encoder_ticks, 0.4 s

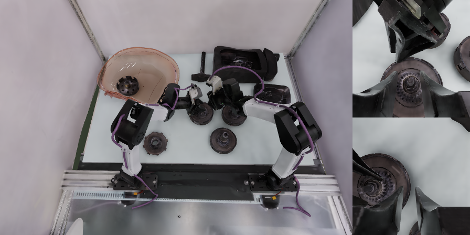R joints 28 104 59 6 -13 -9, 390 -53 72, 56 56 -61, 70 -71 -1, 20. L joints -28 111 53 34 48 17, 356 -8 91, 22 -94 -28, -97 -23 0, 35. Camera -156 64 950, 46 6 -88, 2 -100 -6
2368,3232,2716,2117,1904,1944,20,1734,3308,2649,2433,2589,2245,35

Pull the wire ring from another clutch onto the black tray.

2376,3246,2703,2162,1912,1947,20,1733,3317,2644,2441,2584,2241,30
